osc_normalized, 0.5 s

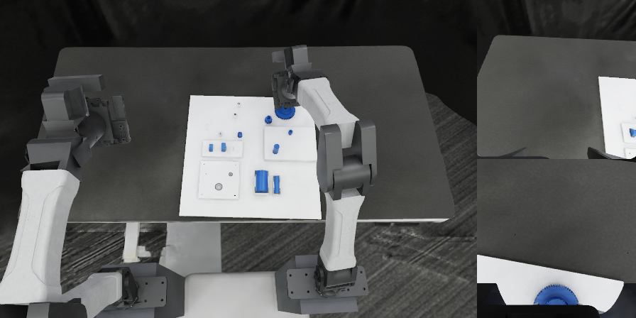R 503 -199 36, 51 4 -86, 10 -100 1, 46. L 339 249 225, 74 0 -67, 1 -100 1, 74. Camera -39 -22 909, 39 -2 -92, -5 -100 1

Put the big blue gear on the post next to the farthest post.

[0.000, -0.003, -0.001, 0.000, 0.000, 0.000, -0.24, 0.000, 0.000, 0.000, 0.000, 0.000, 0.000, -0.99]
